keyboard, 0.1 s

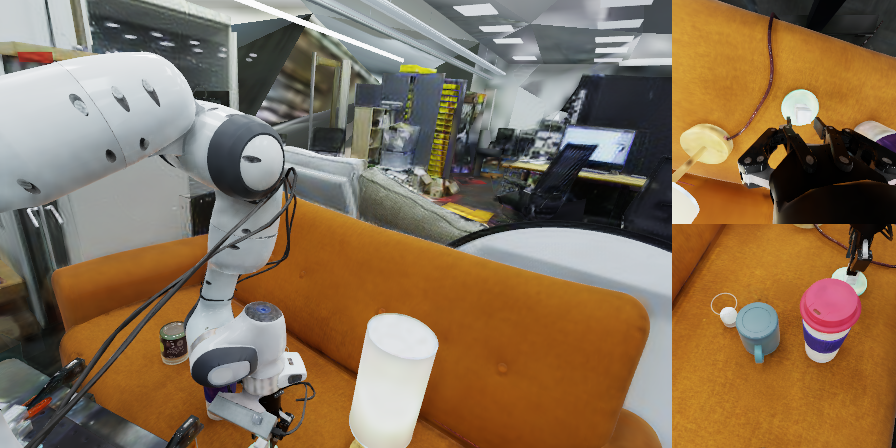R -105 724 542, 2 100 0, -92 1 39, 46. Camera 791, 3 34 94, 100 -8 0

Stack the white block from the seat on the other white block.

> d1 r13
